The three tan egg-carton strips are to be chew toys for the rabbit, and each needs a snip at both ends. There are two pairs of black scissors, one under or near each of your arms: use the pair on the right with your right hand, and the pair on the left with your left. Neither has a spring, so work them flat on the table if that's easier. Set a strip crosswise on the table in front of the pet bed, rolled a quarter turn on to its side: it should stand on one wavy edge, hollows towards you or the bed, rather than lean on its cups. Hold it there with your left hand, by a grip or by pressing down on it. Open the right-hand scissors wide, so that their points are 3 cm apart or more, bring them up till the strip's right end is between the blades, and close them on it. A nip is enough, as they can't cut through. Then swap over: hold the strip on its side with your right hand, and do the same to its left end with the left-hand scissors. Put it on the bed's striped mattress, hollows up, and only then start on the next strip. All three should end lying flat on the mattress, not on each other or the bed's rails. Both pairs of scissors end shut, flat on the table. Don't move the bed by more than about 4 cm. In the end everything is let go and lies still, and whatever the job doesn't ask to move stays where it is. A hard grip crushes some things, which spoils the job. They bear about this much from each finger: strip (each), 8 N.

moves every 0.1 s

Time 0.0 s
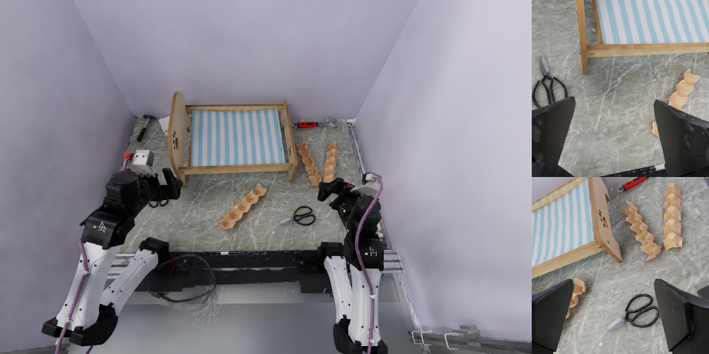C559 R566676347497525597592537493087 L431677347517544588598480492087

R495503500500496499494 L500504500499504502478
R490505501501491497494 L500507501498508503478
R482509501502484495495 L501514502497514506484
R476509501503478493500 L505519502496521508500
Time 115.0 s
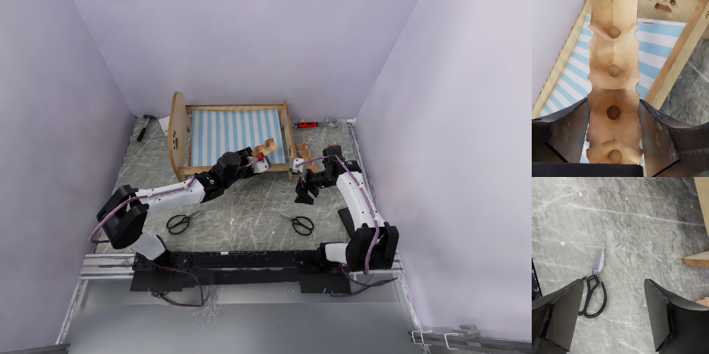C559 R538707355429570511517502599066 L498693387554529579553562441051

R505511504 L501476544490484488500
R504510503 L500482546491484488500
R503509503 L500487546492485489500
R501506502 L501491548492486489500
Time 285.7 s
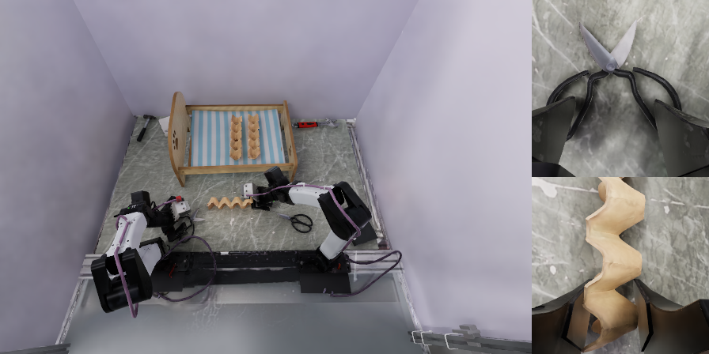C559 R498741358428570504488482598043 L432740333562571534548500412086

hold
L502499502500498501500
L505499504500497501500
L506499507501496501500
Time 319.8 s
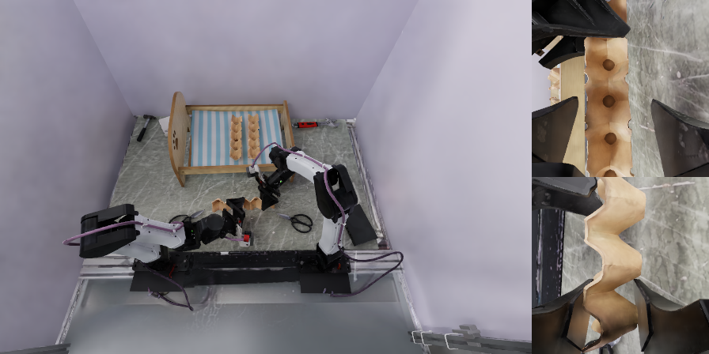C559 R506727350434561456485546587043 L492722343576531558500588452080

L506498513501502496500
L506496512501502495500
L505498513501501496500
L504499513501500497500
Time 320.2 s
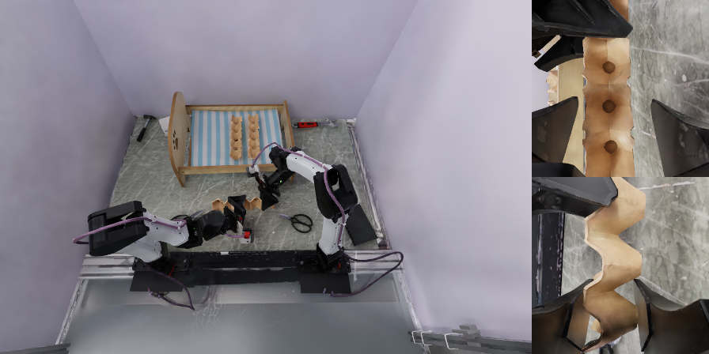C559 R506727350434561456485546587043 L493723346577530556501588452080

L503499512501500497500
L503498512501500497500
L502499512
L502498509
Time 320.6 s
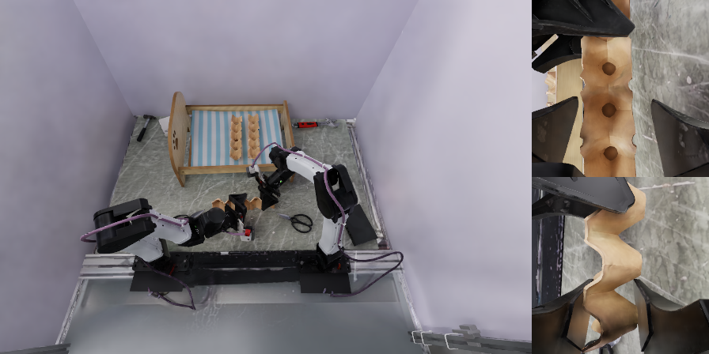C559 R506727350434561456485546587043 L494724348577530556501588452080

L501497507
L500496505
L500496505
L499497505
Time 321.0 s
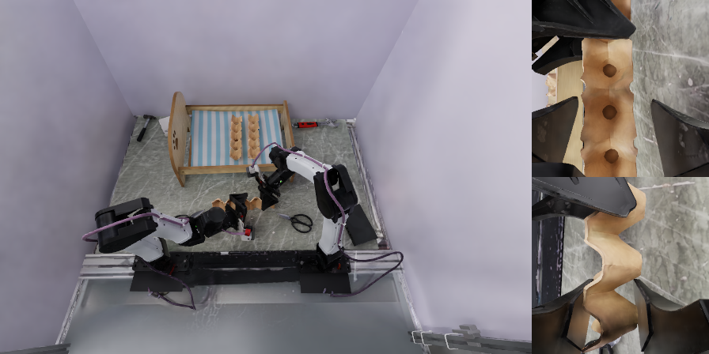C559 R506727350434561456485546587043 L494724348578529556501588452080

L499497505
L499498504
L500499502
hold
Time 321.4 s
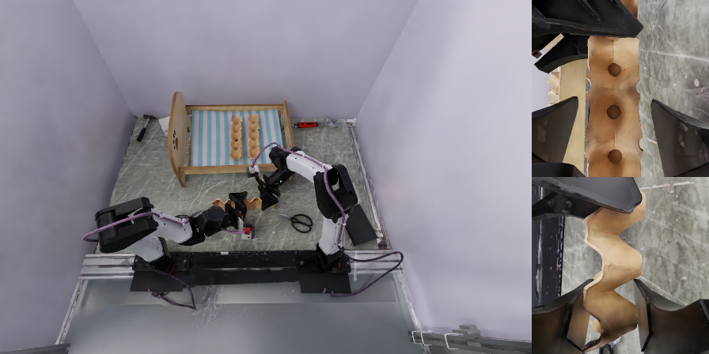C559 R506727350434561456485546587043 L494723350578528557503588453080

hold
hold
L499501500500500500468
L499501500500500500468
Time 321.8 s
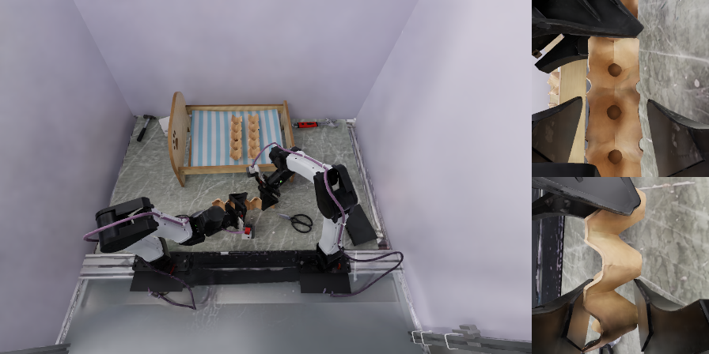C559 R506727350434561456485546587043 L494723350578527556503588453061

L499501500500500500478
hold
hold
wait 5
R500500499500500500524
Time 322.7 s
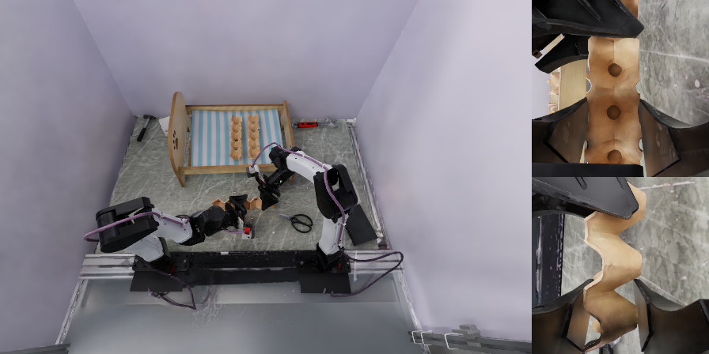C559 R506727350434561456485546587045 L494723350578527556503588453051

R500500499500500500524
R500499500500500500518
L499502500
R500499501 L499503500
R499498501 L499503499
L499503499
R499488506 L499502499
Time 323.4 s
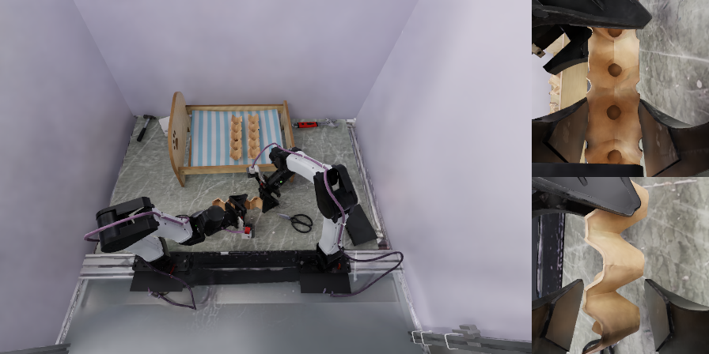C559 R506727349434561456485547587066 L494723350578527557504588453051

R499478512 L499502499
R498465518 L499502499
R499458523 L499502499
R503467516 L499502499
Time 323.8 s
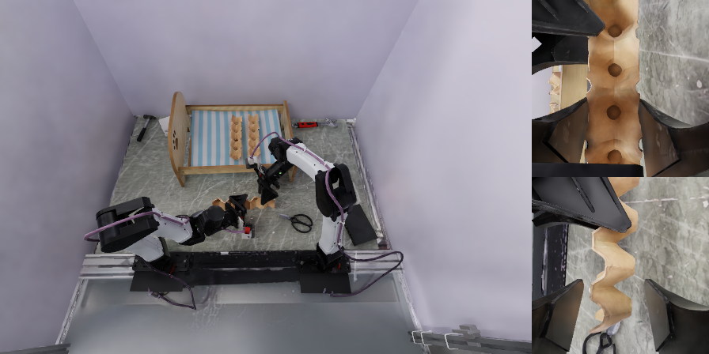C559 R504719354433561457485545588066 L494723350578527557504588453051

R518479507504504498500
R531488499508507497500
R542491498515511497500 L497493506498496499500
R545486502522513499500 L494484514496493496500
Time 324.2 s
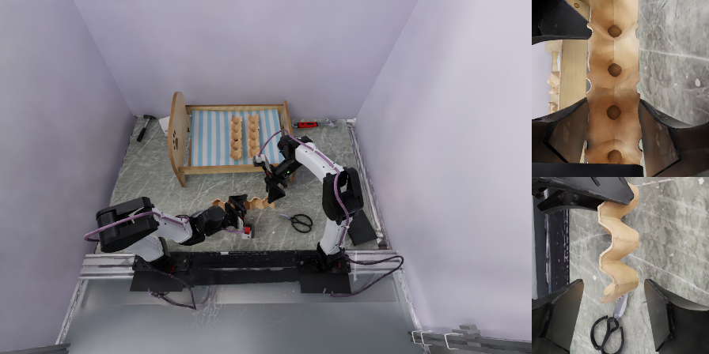C559 R513715354432565465493541591066 L494723350577528557503588453051

R542486506524512500500 L490472523494488493500
R538490508523511499500 L490460531492485489500
R532495509519510499500 L493458530492485489500
R532497508517509498500 L492462530490485489500
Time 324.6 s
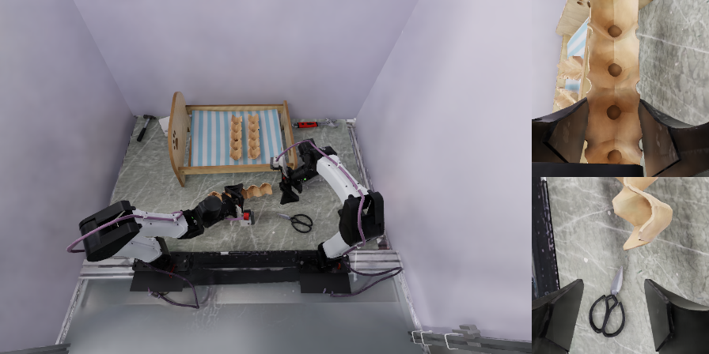C559 R525712354430570486505524597066 L491713358573524564516585450051

R534495508518509498500 L489468530488484491500
R533493508518507498500 L488471529488484491500
R529493507516506498500 L487470532489483490500
R524494506515504499500 L486469535489483490500
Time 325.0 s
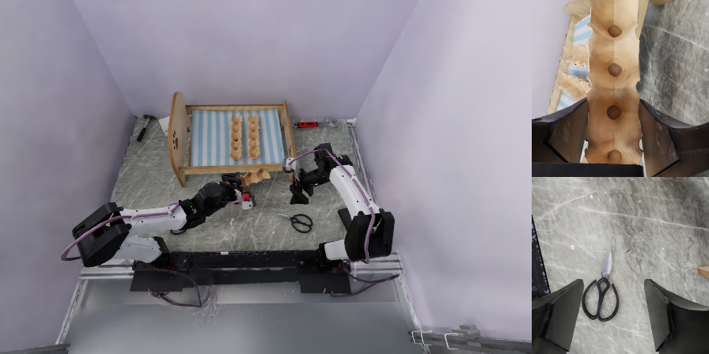C559 R535710355430571502514512598066 L488705367565525571529579446051

R521497505512503499500 L485471536490483490500
R515498505510501499500 L485472539490483489500
R508498505508500499500 L486477540490484490500
R503499504506499499500 L486481542489484490500
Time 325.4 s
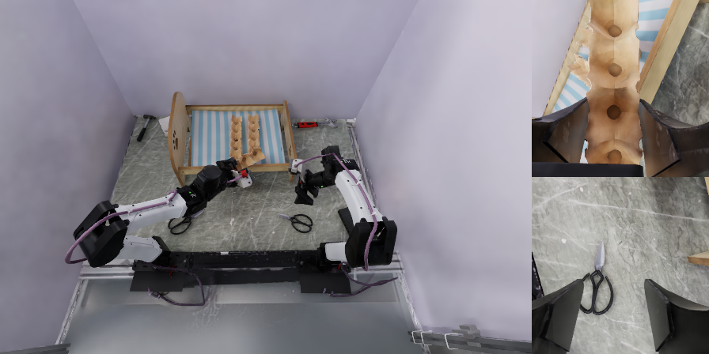C559 R539709355430571507517506598066 L483697379556525579545571446051

R502499503505499499500 L486483543489484490500
R502498504505499499500 L487483543490485489500
R502498504505499499500 L488484544490486489500
R502498504504500499500 L492488532492489491500
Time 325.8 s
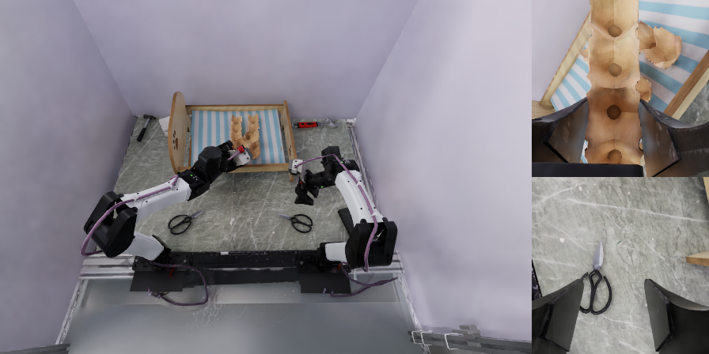C559 R539709356430571509516504599066 L478694393545528585558563449051

R502499503 L493488531493490491500
R501500502 L493489533493490491500
L491487542492488489500
L491488534494490491500
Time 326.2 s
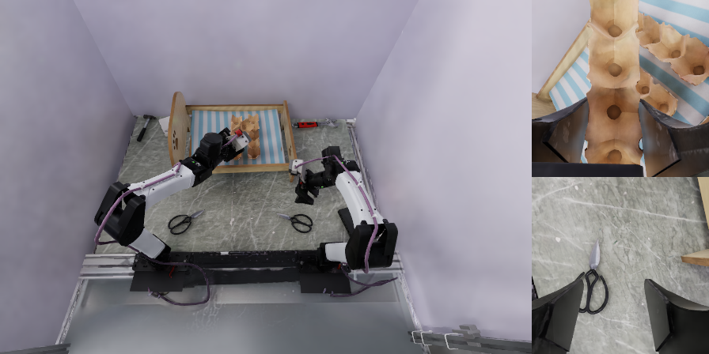C559 R539709356431571510516502599066 L475692404538531587567556451051

L490490532493488490500
L491491532492487489500
L492490534493487489500
L486493537491483487500
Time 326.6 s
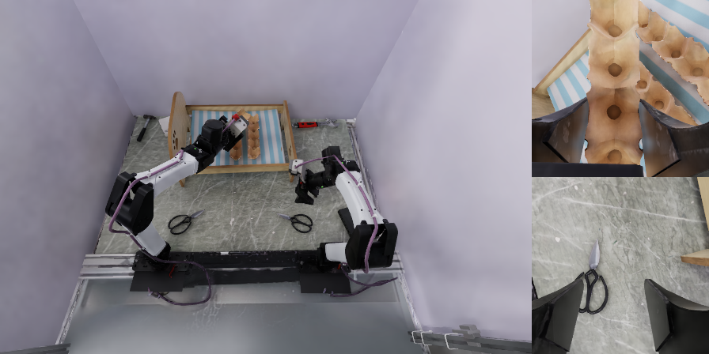C559 R539709356431571510516502599066 L474691413532534588575549454051

L482498535489480487500
L481501532488477485500
L480504528488475485500
L479510518487474485500
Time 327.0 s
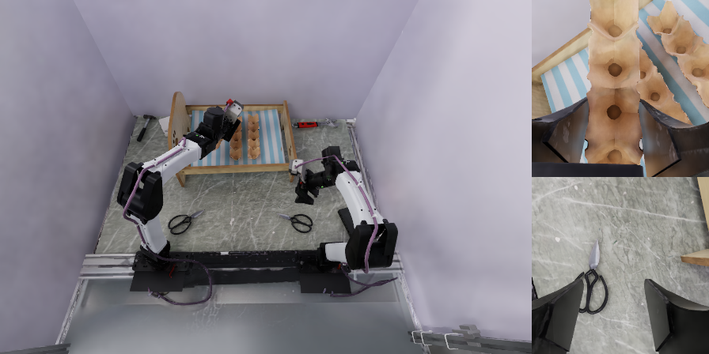C559 R539709356431571510516502599066 L469693424520541589588533465051

L479512513487474485500
L479515508487474485500
L479517506487473485500
L480521505488474486500
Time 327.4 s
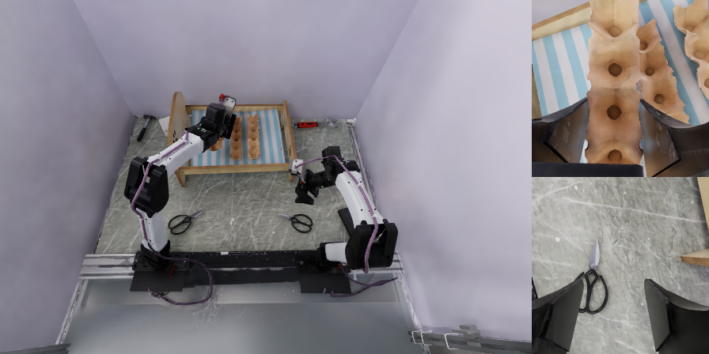C559 R539709356431571510516502599066 L466698427509549587596520479051

L481525505489474487500
L484527503492480490500
L487524503496484493500
L490518502499488495500
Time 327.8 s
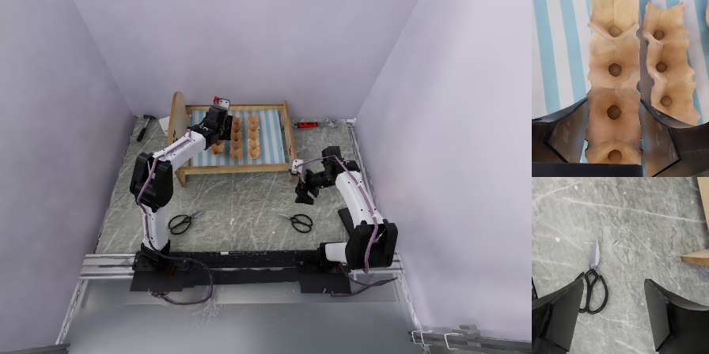C559 R539709356431571510516502599066 L462707428500558582599509494051

L492512502500491497500
L493513503501493498500
L494511504501494499500
L493511504502494499500
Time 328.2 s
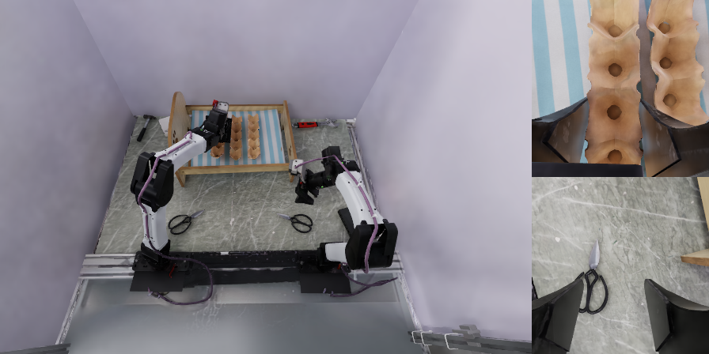C559 R539709356431571510516502599066 L462712427499559581600506497051

L493510504502494500500
L494509505502495500500
L494509505502495500500
L494508505502495500500
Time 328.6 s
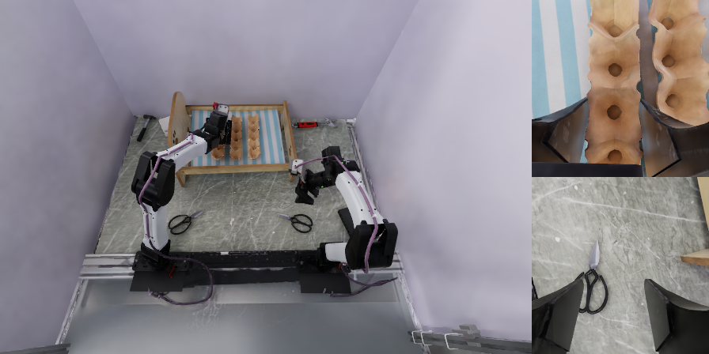C559 R539709356431571510516502599066 L462715427498559581600506498051

L493506504502495500500
L494503504502495500500
L494501504502495500500
L493501504501495500500
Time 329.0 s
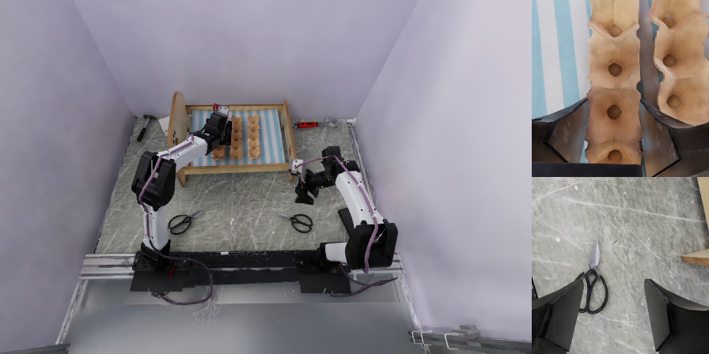C559 R539709356431571510516502599066 L462715427498559581600506498051

L493502503501495500500
L493502503501495500500
L494501503501496500500
L495501502501497500500
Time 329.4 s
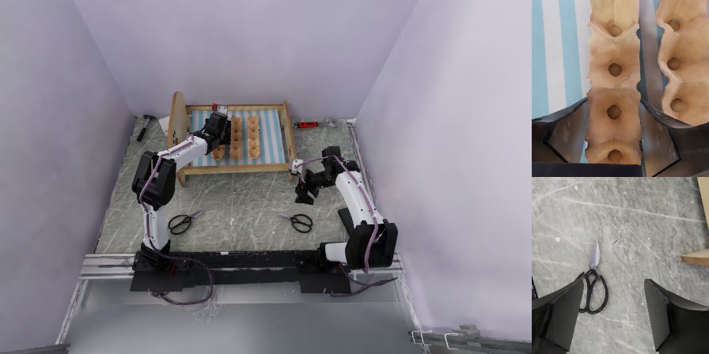C559 R539709356431571510517502599066 L461716428496558581600506500051

L497500501
hold
hold
hold
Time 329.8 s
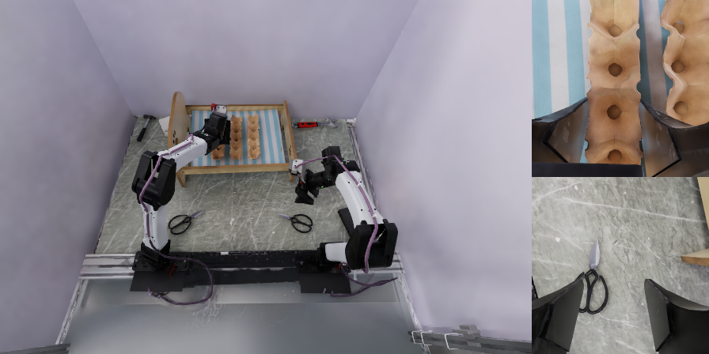C559 R539709356431571510517502599066 L460716428495558581600506502051

hold
L501500499500500500515
L501500499500500500515
L501500500500500500512
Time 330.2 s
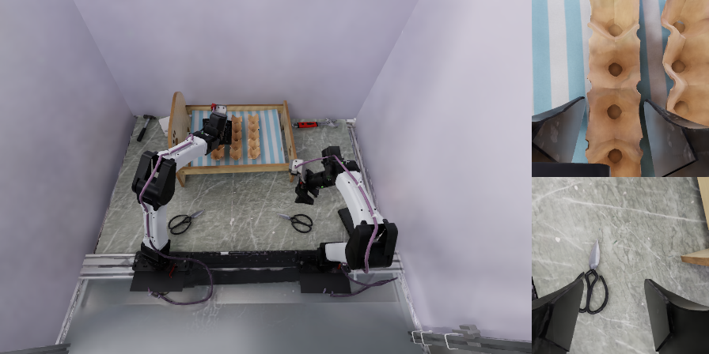C559 R539709356431571510517502599066 L460716428495558581600506502065

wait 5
L501486498
L501473497
L500456494
L500437494
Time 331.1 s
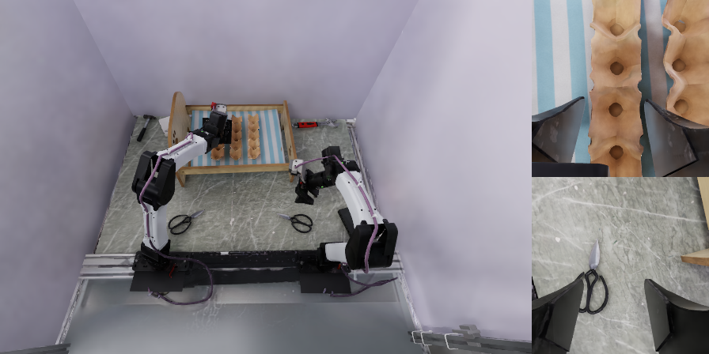C559 R539709356431571510517502599066 L460715428494559580600507503066

L500436481
L499441466502501500500
L499450455
L500466448499508500500
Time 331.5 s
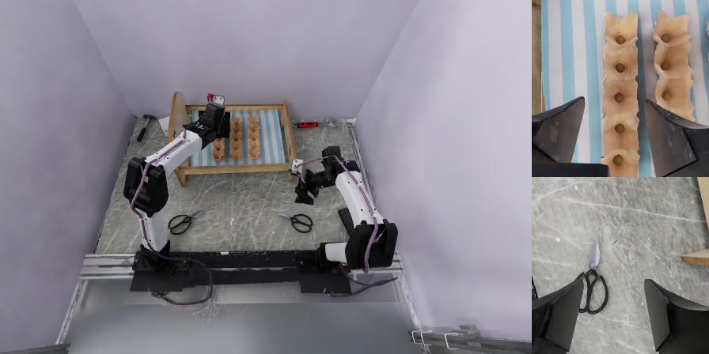C559 R539709356431571510517502599066 L460698422495556582600506503066

L499484445497513501500
L497496448495516502500
L499501449495522503500
L502500451496526502500
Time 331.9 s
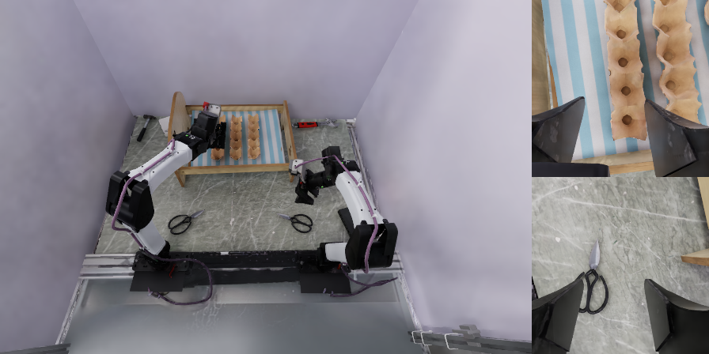C559 R539709356431571510517502599066 L457698407503560580599507492066

L503498461497523501500
L504496463498525500500
L502497462499527500500
L500500466498523501500
